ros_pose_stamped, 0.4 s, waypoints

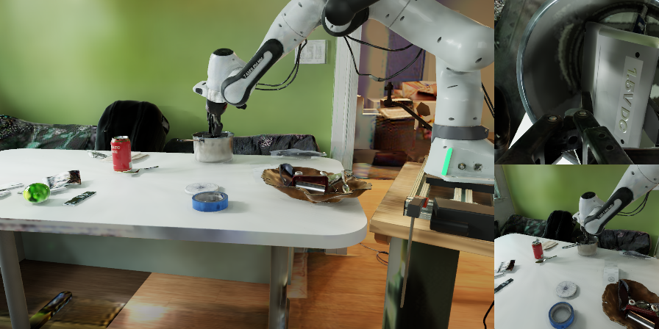R 824 6 109, 37 -29 -88, -70 54 -47, 42. Camera -30 1141 352, 51 -83 -25, -85 -52 0
pose: {position: {x: 0.8244, y: 0.0056, z: 0.1087}, orientation: {x: -0.429, y: 0.870, z: -0.218, w: 0.103}}
gripper: {position: 0.0425}

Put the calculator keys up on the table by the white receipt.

pose: {position: {x: 0.8104, y: 0.0042, z: 0.1149}, orientation: {x: -0.413, y: 0.847, z: -0.303, w: 0.144}}
gripper: {position: 0.0303}
